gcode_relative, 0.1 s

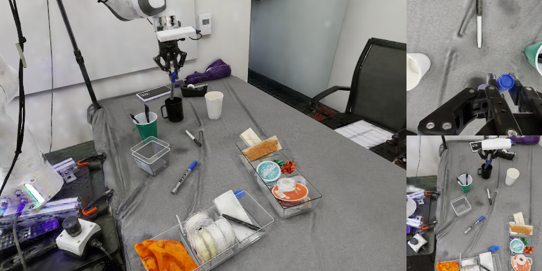R 548 166 260, 0 -13 -99, -100 -1 0, 18. Camera 254 -734 610, 34 75 -57, 89 -45 -6

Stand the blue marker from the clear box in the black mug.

G91 G1 X0.4 Y4.3 Z-0.5 A-0.3 B-0.1 C-0.1 S0.0
